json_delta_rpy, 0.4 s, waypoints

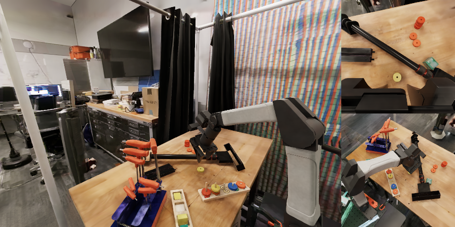R 387 -92 75, 49 -12 -86, -23 -97 0, 56. Camera 62 454 470, 69 -68 -24, -71 -71 -2

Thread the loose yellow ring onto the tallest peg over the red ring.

{"arm": {"position": {"x": 13.4, "y": -1.5, "z": -58.9}, "rotation": {"roll": 0.1, "pitch": 0.8, "yaw": 0.0}, "grip": 0.75}}
